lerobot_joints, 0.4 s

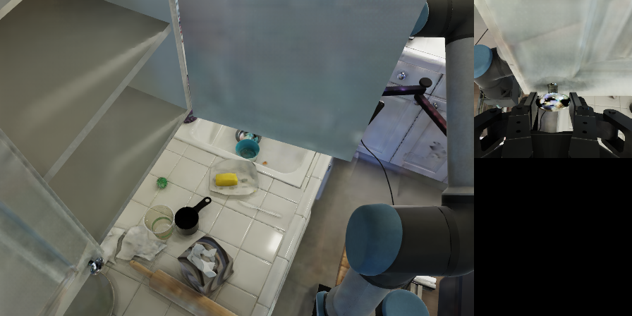R joints -255 -84 58 -25 -79 -166, 261 -260 520, 2 64 -77, 100 -5 -1, 32. Camera 327 313 1263, 15 -50 -85, -96 -29 0
{"j1.pos": -254.6, "j2.pos": -84.1, "j3.pos": 57.7, "j4.pos": -24.7, "j5.pos": -78.7, "j6.pos": -165.8, "grip.pos": 38}

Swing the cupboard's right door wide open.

{"j1.pos": -254.2, "j2.pos": -82.9, "j3.pos": 56.1, "j4.pos": -24.3, "j5.pos": -79.2, "j6.pos": -166.5, "grip.pos": 0}
